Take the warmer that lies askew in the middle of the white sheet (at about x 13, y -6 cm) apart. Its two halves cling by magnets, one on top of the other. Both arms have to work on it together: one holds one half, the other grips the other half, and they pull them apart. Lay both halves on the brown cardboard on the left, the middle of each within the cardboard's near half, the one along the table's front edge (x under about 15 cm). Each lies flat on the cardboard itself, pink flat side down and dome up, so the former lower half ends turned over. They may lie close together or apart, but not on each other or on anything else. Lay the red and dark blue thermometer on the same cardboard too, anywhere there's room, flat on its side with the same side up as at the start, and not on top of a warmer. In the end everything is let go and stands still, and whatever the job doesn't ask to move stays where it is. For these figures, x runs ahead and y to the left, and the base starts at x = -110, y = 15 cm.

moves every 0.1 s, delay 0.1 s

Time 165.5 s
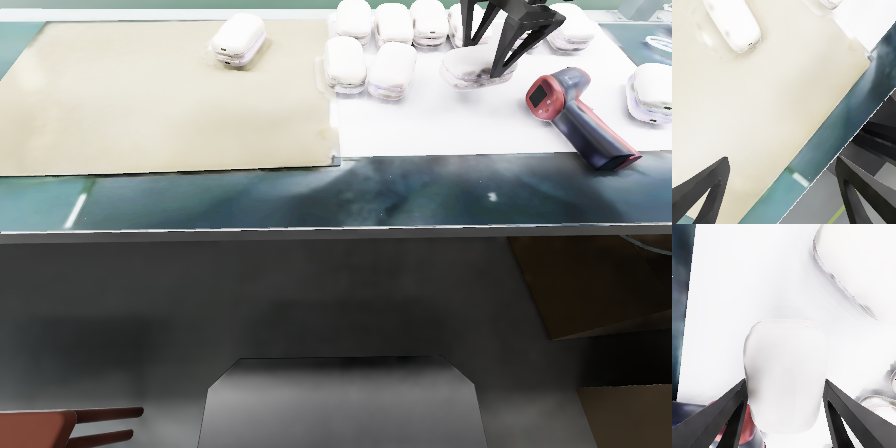C561 R548556342491599493463503593057e600490298 L444527325534593512569484429080e381486256

R496472500494510512490 L515501488500502486500
R493473497494510512490 L515503488500502486500
R491475495495511512490 L515506488499502486500
R491478493495511513490 L516507487498502486500
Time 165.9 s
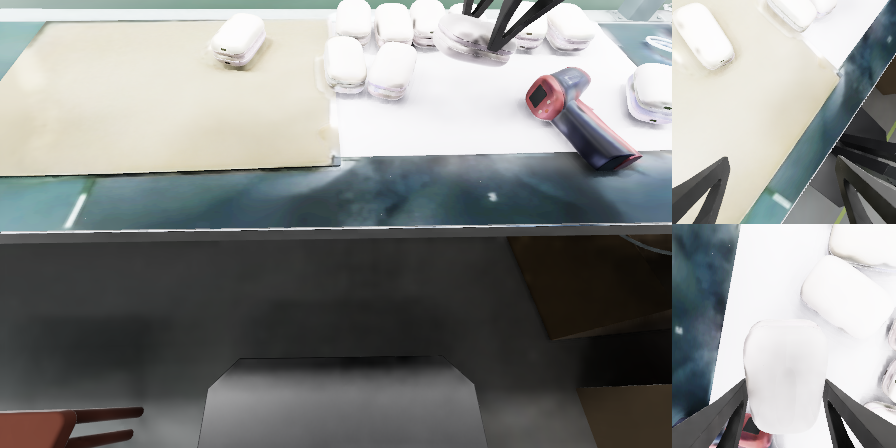C561 R542547340472595484473509596057e600485296 L450528321551585512563472428080e378488253

R490482488493509514490e518503490 L515506488499502486500
R487486486493508513490e518507491 L516505487499502486500
R483489485493508515490 L515506487499502486500
R481494482491507515490 L516505487499502486500e493521497
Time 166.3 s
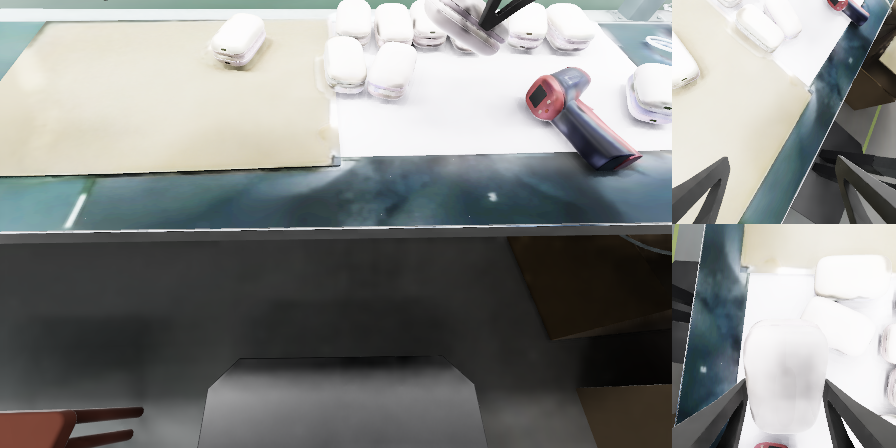C561 R536541336452586480486515598057e605485293 L457529318568573511554460426080e376493251

R482495482491507515490 L516506487498502486500e493522498
R482494482492508515490 L517506487499502485500
R483493482492508515490 L517504489499502486500
R482493481491507515490 L516503489499502486500
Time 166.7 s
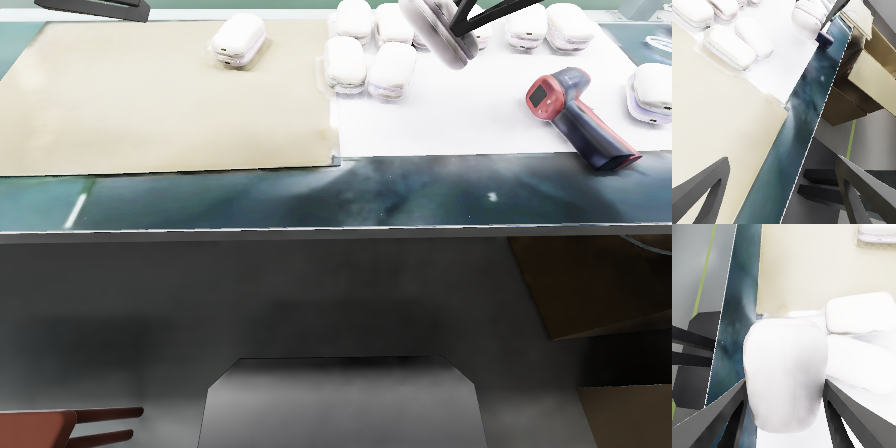C561 R528540330433571477494525597057e610489291 L464530314582557509543450425080e375499251

R481493481491507515490 L517505490499502486500
R482493481492507515490 L517506490498502486500
R483493481492507515490 L517506491498502486500
R482492481491507515490 L518506492498503486500e501519510
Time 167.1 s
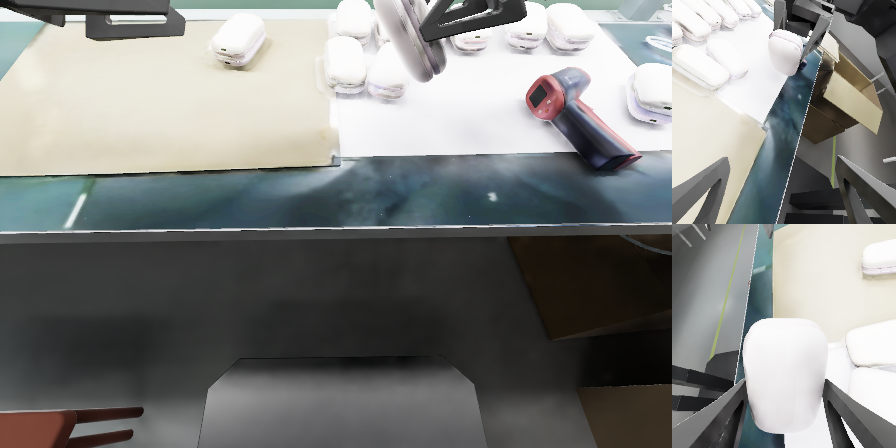C561 R520539325418553479499536593057e615494290 L471531312592538508530443424080e374503253

R482493481491507515490 L519506492498503486500e502521512
R482493480492507515490e512520495 L522506493499503485500
R483493481491507514490e511522496 L522505493499503486500
R482492480491507515490 L521505494499503487500
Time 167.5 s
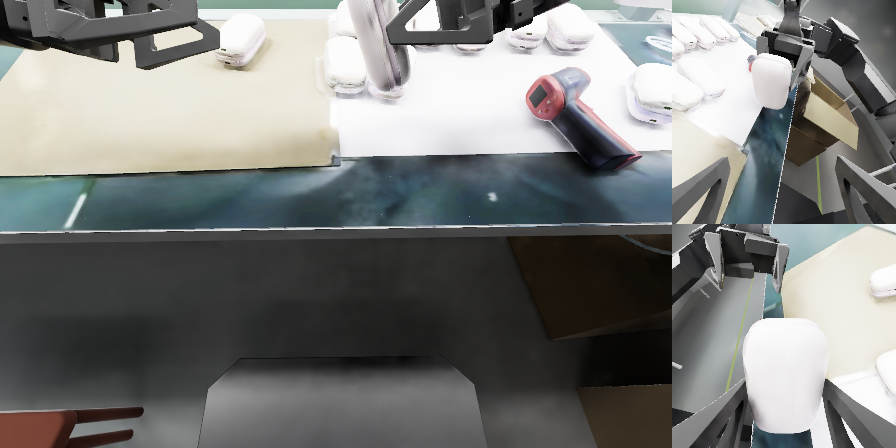C561 R511537319407533485502548588057e618500289 L478532310598517506516437424080e375510257

R483491481493506514490 L520505495499503489500
R487493482494504511490 L518505497499503491500
R490494487495504509490 L515504498500502493500
R496495493497502506490 L508503500499501496500
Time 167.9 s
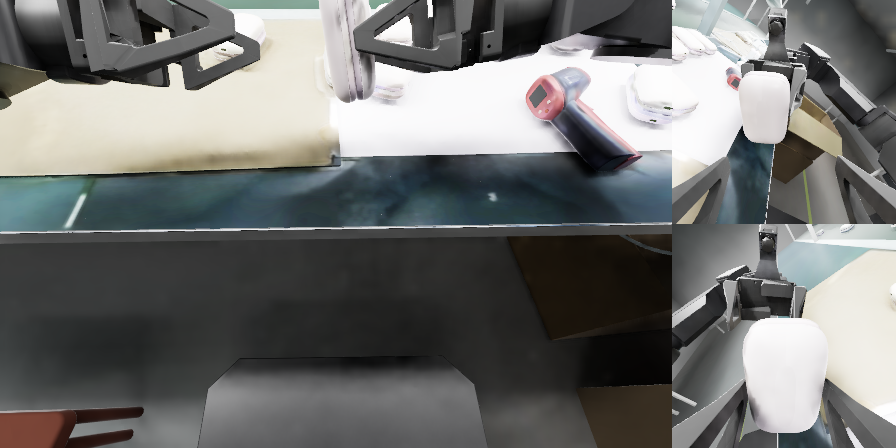C561 R505536313401515491501557582057e619506289 L485533308600502503504436423080e378515263

R496494493497501505490 L507502501
R495494496497503505490 L507502502
R494494493497502505490e502511499 L510502501
R494495492497502505490e502512500 L509503500
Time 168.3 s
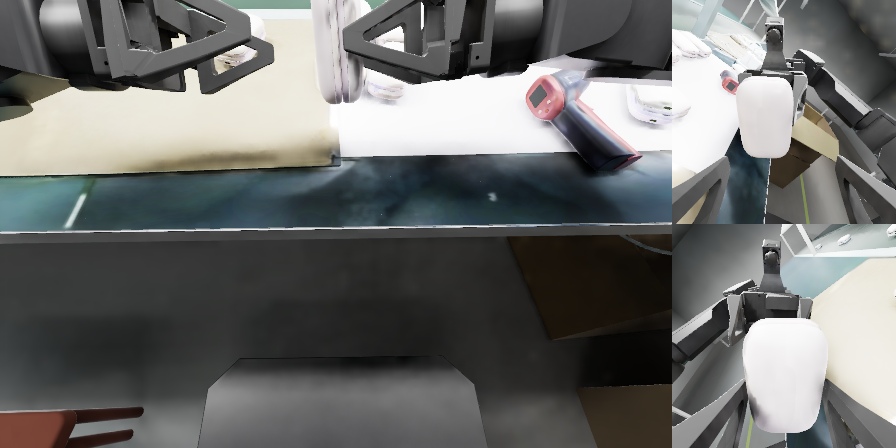C561 R503536312400509495501561579057e619509290 L488533308600500502501436424080e379516266

R494494492497502506490 L509503499
R494494492498501505490 L509503499
R495494494499501504490 L508502498
R498496496 L505501498
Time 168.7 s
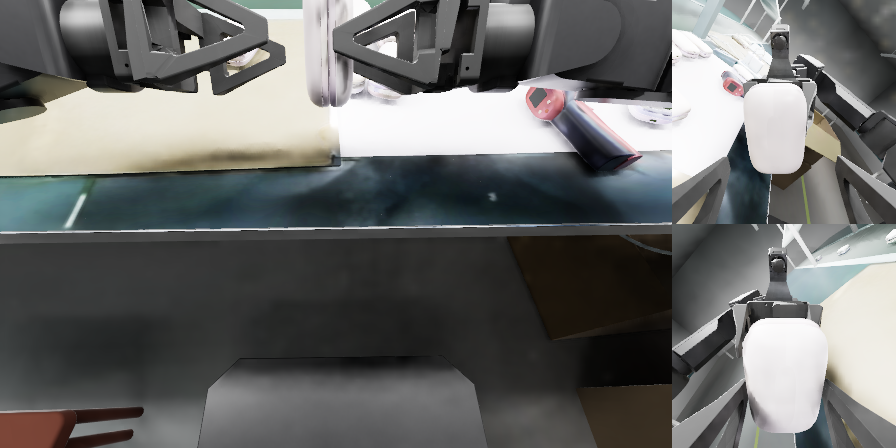C561 R501535310400502499501564577057e619513290 L490534309600500503502436424080e380517267

R499496497 L502501499
R499495498 L502501499
R499495499 L502501499
R499495499 L502501499
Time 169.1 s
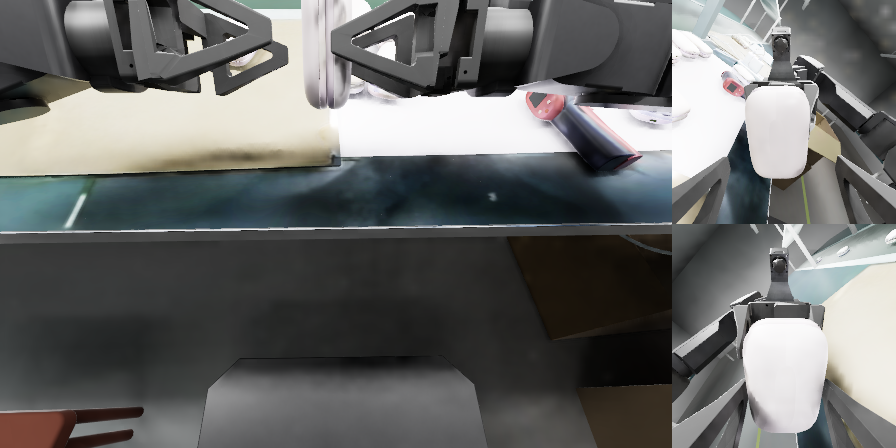C561 R501535310400501499500564577057e619513290 L490534309600500503502435424080e381517268

R499497499
R500498499
R500498499
R500498500
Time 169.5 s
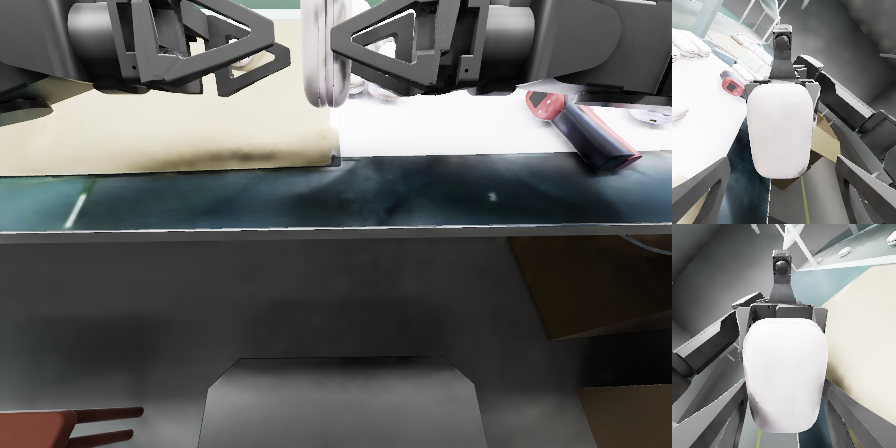C561 R500534309400501499500564577057e619513290 L491534309600500502502435424080e381517268

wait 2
L506499502
L511499503
L510498501
L507498501
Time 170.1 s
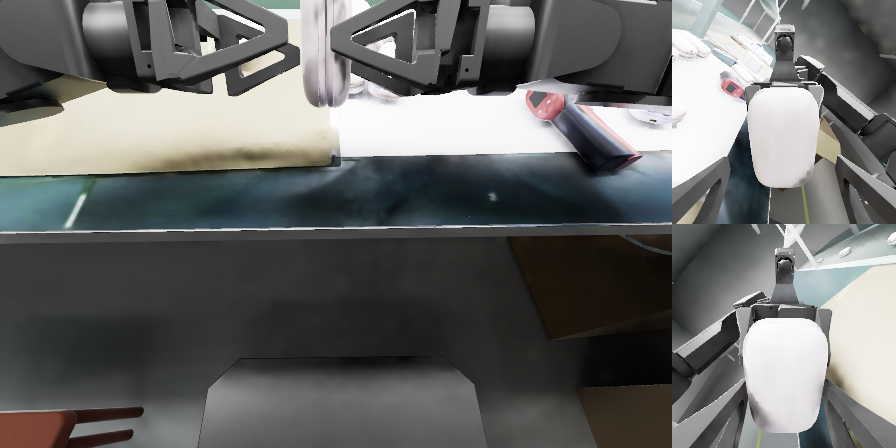C561 R500534309400501499500564577057e619513290 L494534309600500502501435424080e382518270

L506498501502500500500
L508498500
L506498500
L506498500
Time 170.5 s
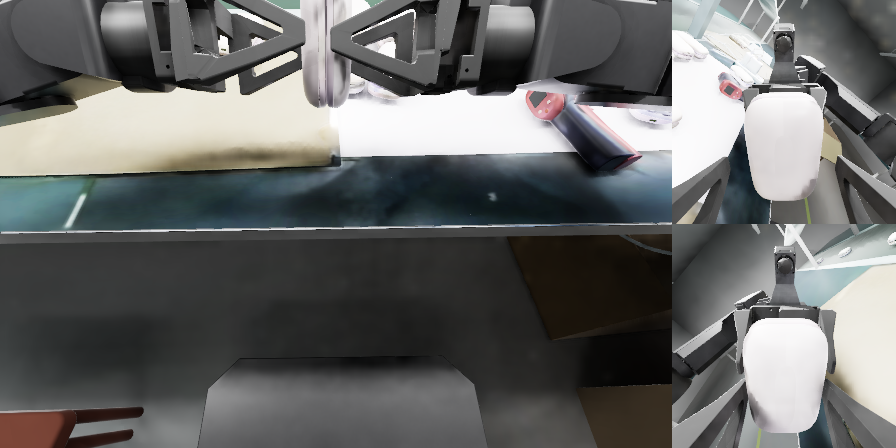C561 R500534309400501499500564577057e619513290 L496534309600500502501436423080e384518273

L506498500
L507497498
L504497498
L501497499
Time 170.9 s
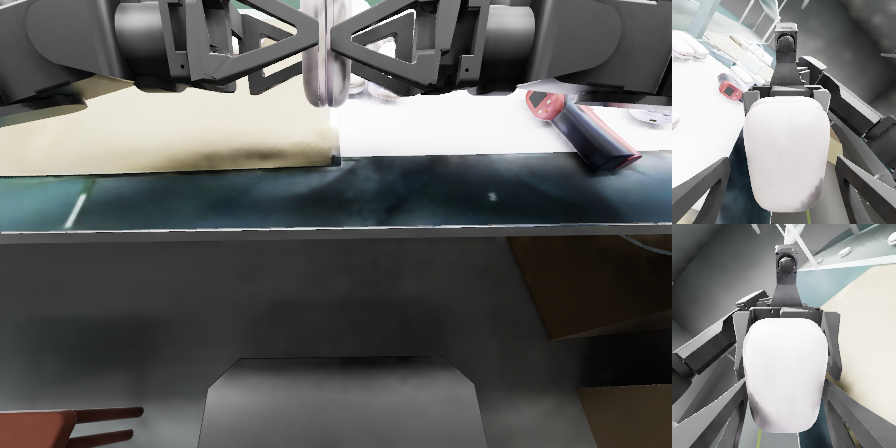C561 R500534309400501499500564577057e619513290 L498535310600500502501436423080e385518274

L500497499
L500497499
L500497499
L500497500
L500498500
hold
L500499500500500500460
L500499500500500500460
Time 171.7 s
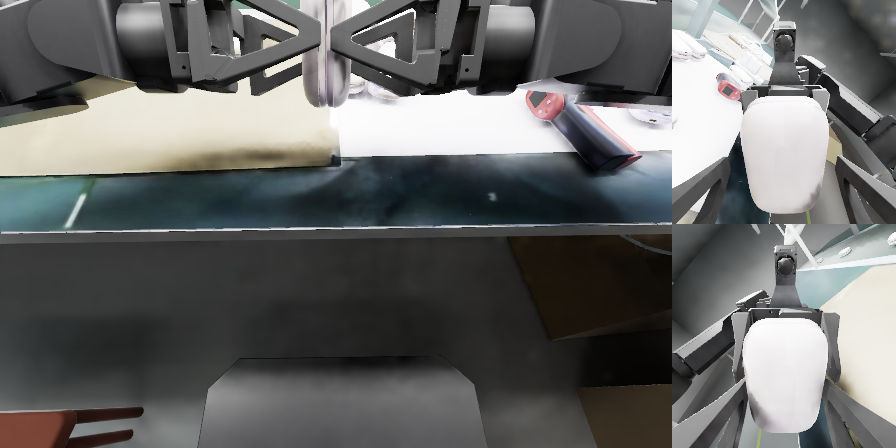C561 R500534309400501499500564577057e619513290 L499534310600500502501436423073e385518274

L500499500500500500460
L500499501500500500460
L500499501500500500460
L500499501500500500460
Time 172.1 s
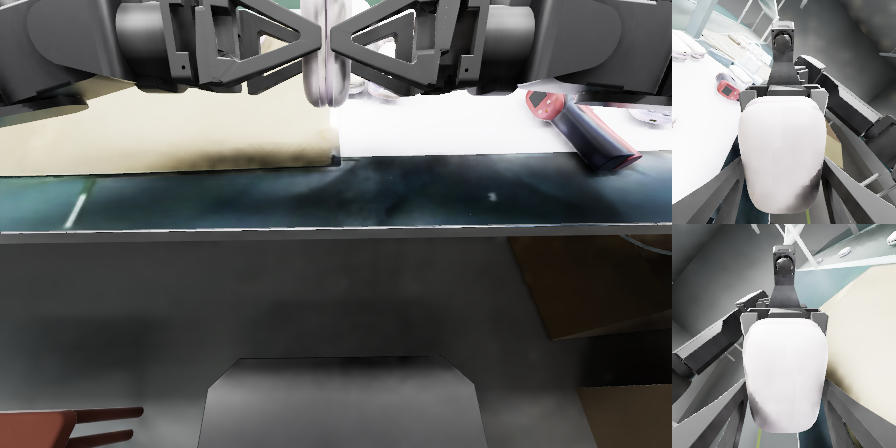C561 R500534309400501499500564577057e619513290 L499534309600500501501436423056e385518274

L497499501
L494499501
L487499502
L482500502
R500501502 L470501503
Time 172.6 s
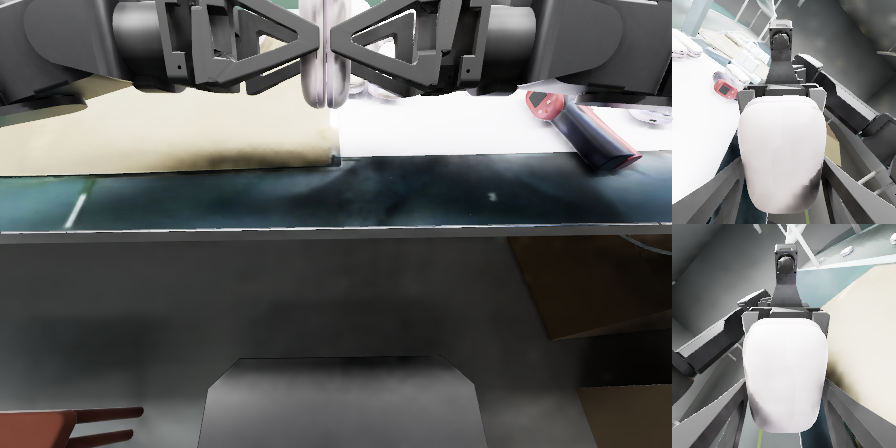C561 R500534308400500498498564577057e619513290 L498534308600499499499436423056e384518273

R500501503 L461502505
R496505506500500492490 L459506510499497509490
R492508510499500485490 L459510514499497517490
R488504510501500483490e488484509 L460503516502497518490e487487475
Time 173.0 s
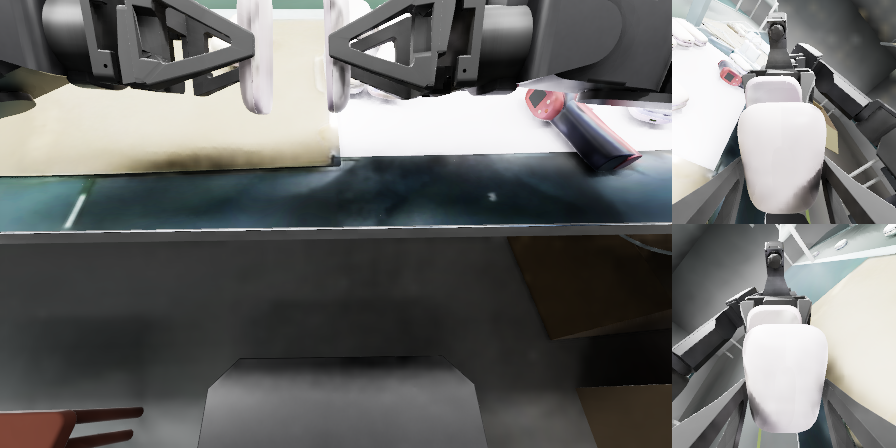C561 R500536310400508499504566575057e619512290 L485535308600508497503436423056e379516265

R485506507502499482490e485486511 L460503516502497517490e488490477
R486504507500499484490 L460503515501497516490
R485502507501498483490 L459502515501497518490
R486502510502499482490 L459501515502497518490
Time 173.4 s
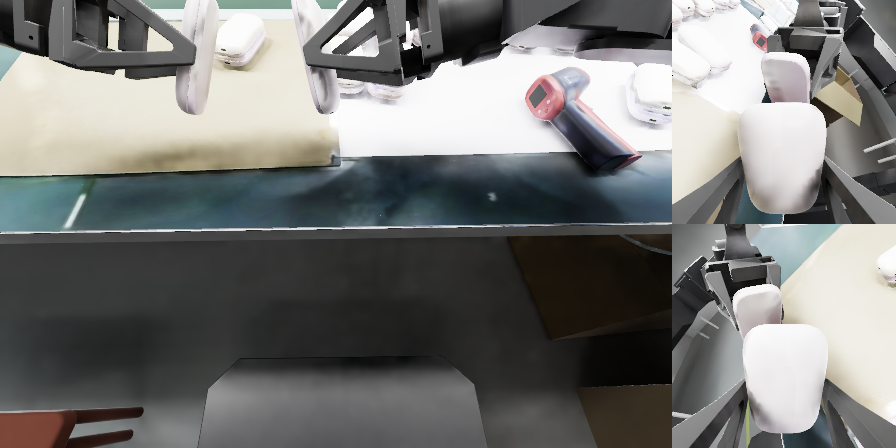C561 R496540314406533499521563575057e614506294 L471539311593535497520440423056e375511257

R487506510501499481490e478491514 L459502515502497517490
R488509509501499481490e478498515 L459504514501496517490
R484504510501500486490 L458506514501496518490e496500490
R485508509500499483490 L458506513501497518490e497501492
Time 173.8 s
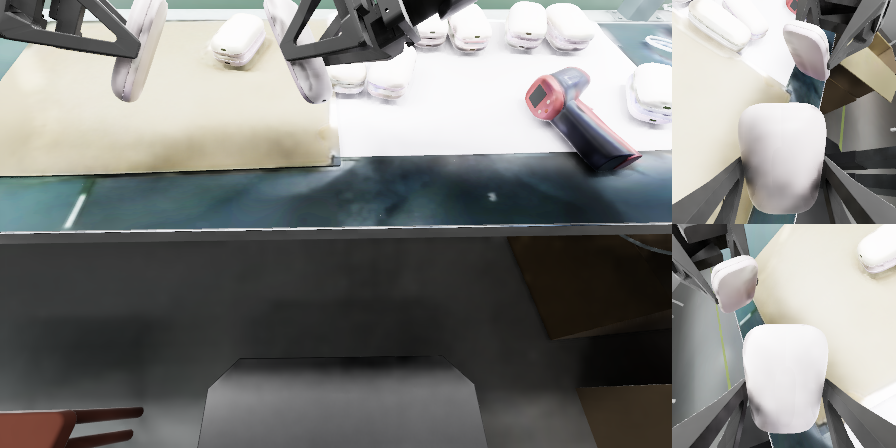C561 R492542318418557499537555575057e605500298 L456540315580560498536449422056e374507253

R487506511502499482490e469492516 L460503514501497516490
R488506512502500482490e470498515 L459508512500497518490
R486507510500500484490 L460502513501498517490
R487513508500500482490 L460501513501498518490
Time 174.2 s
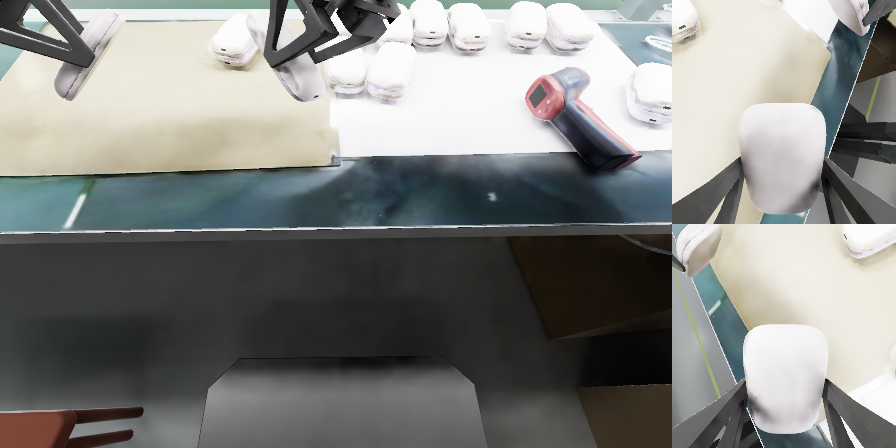C561 R488546321438578498551543575057e592496304 L439543319558581499550463422056e374505252

R488512510502500482490e463497513 L460505513501497518490
R492511511503500481490e466500511 L462506511500498517490
R489512507499500484490 L463508510500499518490
R491518506500500482490 L466512511500499518490e505484505
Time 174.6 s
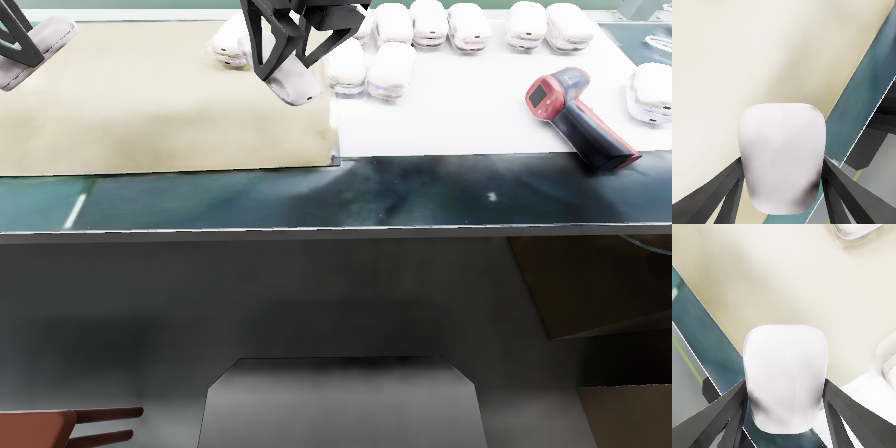C561 R486550324457590499560529575057e581494307 L425545322537593500559477422056e374503252

R494519507501500481490 L468516509500499518490e506482506
R496514508503500481490e461492504 L471523508500499519490
R497513509503501482490e463493502 L478528505499500517490
R496511503501500489490 L490521501498500510490
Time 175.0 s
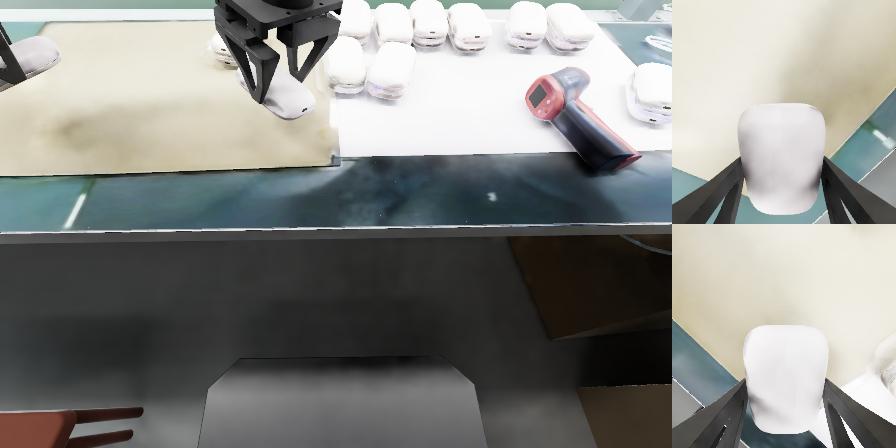C561 R484557325482598498565513575057e566491309 L412552325510600502563495422056e376498254

R499510503501500490490 L497521499497500505490e505492507
R502508505502500490490 L496526498498500504490e505492507
R500509506502500491490 L494521498498500505490
R499507503502500493490 L498512499499500502490
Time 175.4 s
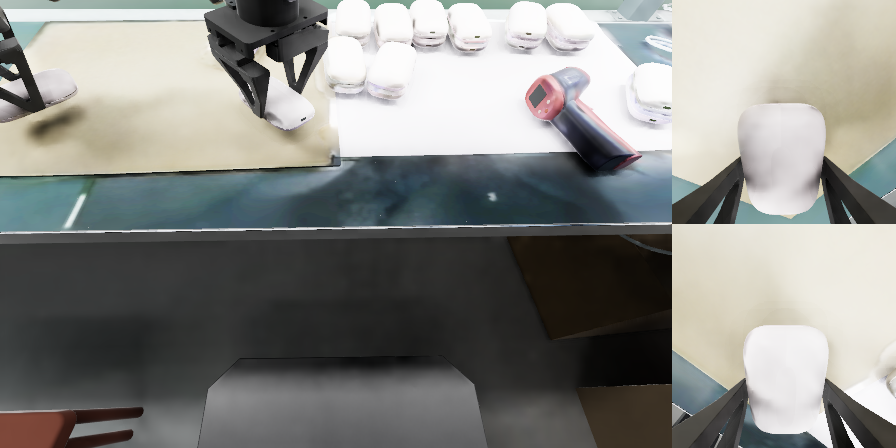C561 R484562325494600497566506575057e559490309 L410561326501600500564499423056e377497257

R500507504503500496490e488493498 L499511499
R501508504503500498490e492495498 L500514498e504496505
R501508501 L500515497e504495505
R500504500 L498508497
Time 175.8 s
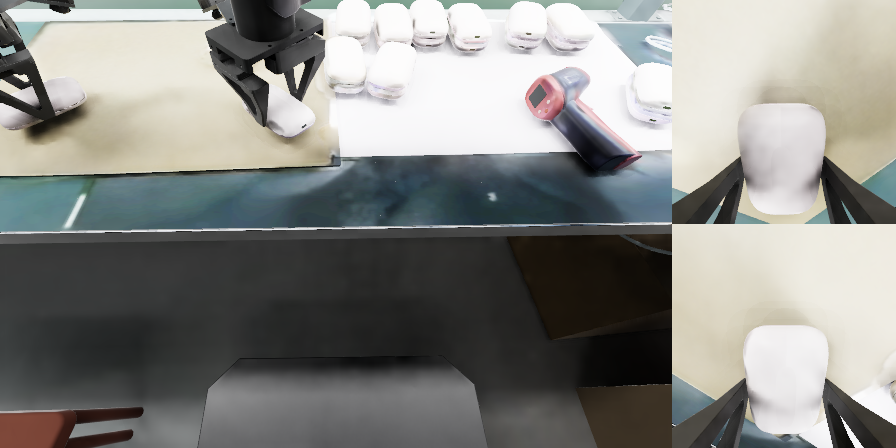C561 R484565326498600499567502574057e555490309 L410565326501600500564499423056e378496257

R499506499 L499504500
R500509499 L500505500
R500510499 L500506499
R500509499 L500508498
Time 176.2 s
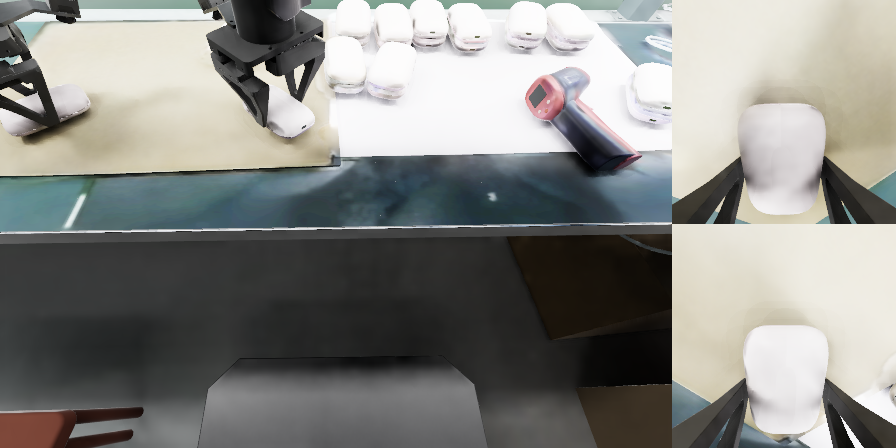C561 R484565327498600500567502574057e555490309 L409566326501600500564500423056e378496258

R500510499 L500510497
R500509498 L500509497
R500508498 L500508496
R499506499 L500508496
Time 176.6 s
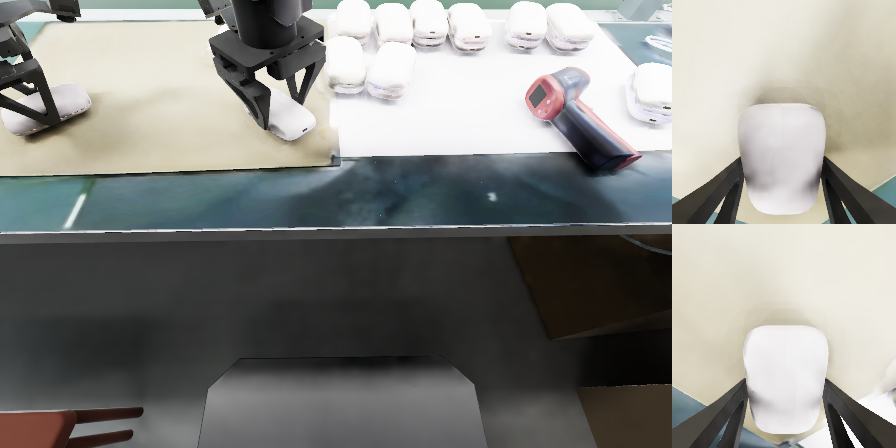C561 R484566327498600500567502574057e555490309 L409566327501600501564501423056e378496258

R499506499 L500508496
R499506499 L500508496
R500505499 L500508496
R500502500 L500507497
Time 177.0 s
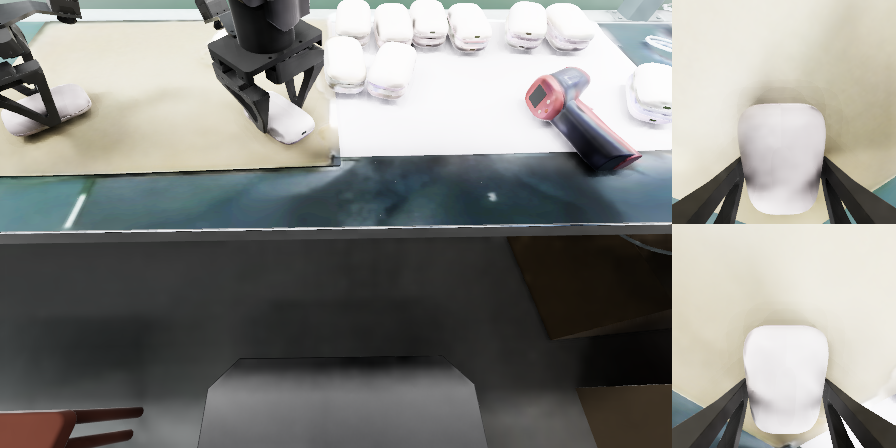C561 R483567326499600499567501574057e554491309 L409566326500600501564501423056e378496258

L500504498
hold
hold
hold
R500500500500499500519 L500501500500500501518
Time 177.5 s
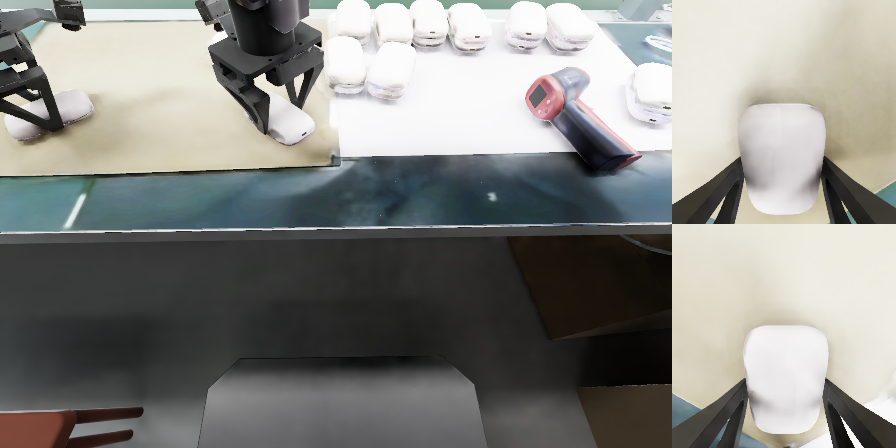C561 R483568326499600500567501574057e554491309 L409568326500600500564500423056e379496259

R501500500500500500519 L500501500500500500518
R501500501500500500517 L501500499500501500516
hold
hold
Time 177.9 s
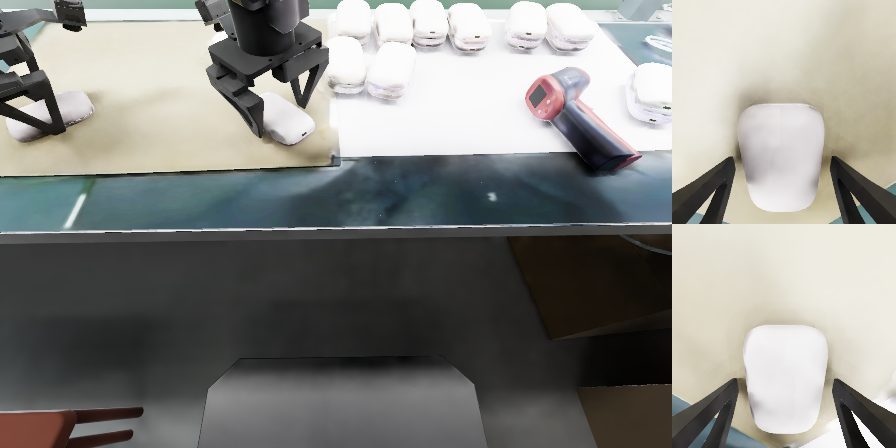C561 R483568326499600500566501575074e554491309 L409568326499600500563500423072e379496259

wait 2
R500486500 L500488500
R500473500 L499476500
R502462501 L498466502
R503453503503502502500 L496458505504499499500
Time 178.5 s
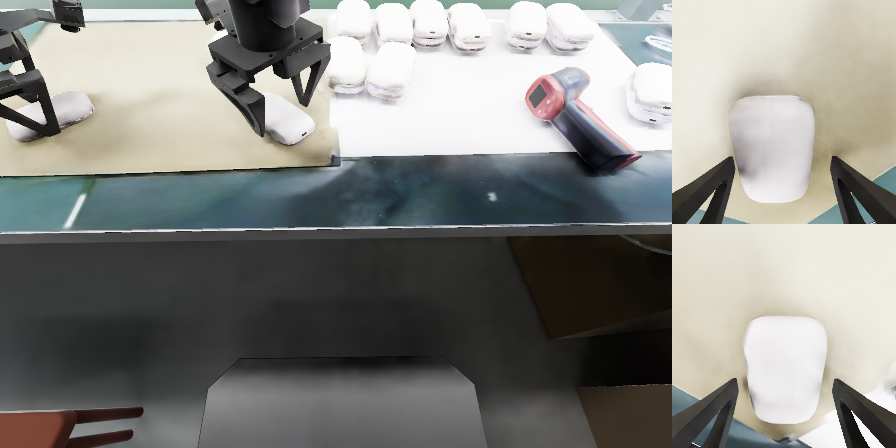C561 R484565326501600498566500575074e554489309 L409565324499600496563498422072e379496258

R513459500504504503500 L488460503505499497500
R525466498504505504500 L482463502507500495500
R536478494503505504500 L470471499508498494500
R537485493504504504500 L465477497507497494500
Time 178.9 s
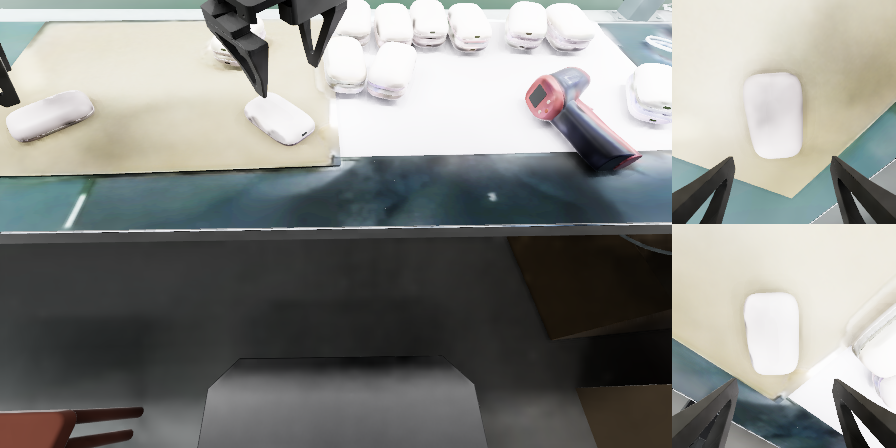C561 R490552326499600504570498571074e561481306 L407554323502600499559498420072e377493254

R537491489503503504515 L464483496507497494500e491500475
R537493489503504503515 L464484497507498494500e492500477
R538493489504504503509 L461486495506498496500
R538493489504503503500e545504488 L462490494506497495500
